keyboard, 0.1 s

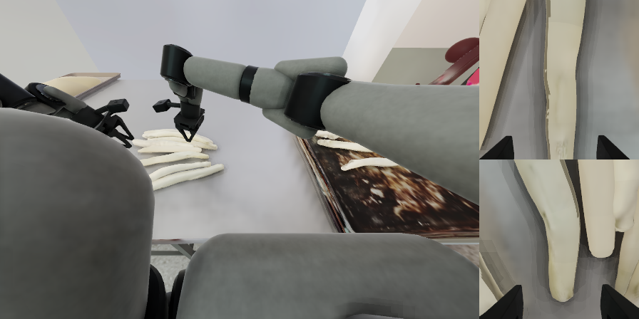R -176 308 421, -24 97 3, 14 0 99, 39. L -377 306 384, 45 88 15, 30 0 -95, 42. Base. Camera 422, 0 72 70, 100 0 0

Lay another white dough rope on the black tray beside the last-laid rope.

R> a1 f2 L> f4
